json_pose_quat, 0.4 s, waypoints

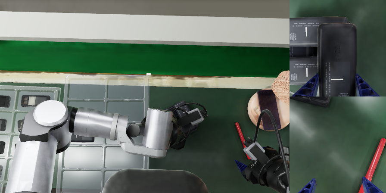R 198 -331 131, 38 38 -85, 71 -71 0, 57. L 280 -120 101, 17 -34 -93, -89 -46 0, 47. Camera 154 -9 1125, 23 1 -97, 2 -100 0
{"right": {"position": [0.198, -0.331, 0.131], "rotation": [0.107, -0.888, -0.367, -0.256], "gripper": 0.057}, "left": {"position": [0.280, -0.120, 0.101], "rotation": [0.102, 0.838, -0.510, 0.164], "gripper": 0.047}}

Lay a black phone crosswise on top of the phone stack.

{"right": {"rotation": [0.106, -0.889, -0.366, -0.255]}, "left": {"position": [0.291, -0.129, 0.082], "gripper": 0.036}}
